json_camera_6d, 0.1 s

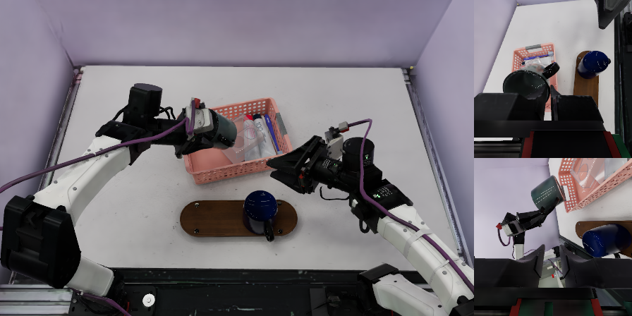R 86 21 825, -78 -29 56, 27 65 71, 35. L -66 -39 894, 87 3 48, 16 92 -36, 6. Camera 952, -1 -52 -86
{"right": {"position": [0.086, 0.021, 0.825], "rotation": [0.571, -0.702, 0.425, 0.269, 0.650, 0.711], "gripper": 0.035}, "left": {"position": [-0.066, -0.039, 0.894], "rotation": [0.456, -0.391, -0.800, 0.165, 0.920, -0.356], "gripper": 0.006}}

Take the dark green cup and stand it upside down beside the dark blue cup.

{"right": {"position": [0.077, -0.004, 0.806], "rotation": [0.509, -0.605, 0.613, 0.037, 0.726, 0.686], "gripper": 0.036}, "left": {"position": [-0.047, -0.049, 0.858], "rotation": [0.219, -0.253, -0.942, 0.211, 0.955, -0.207], "gripper": 0.000}}
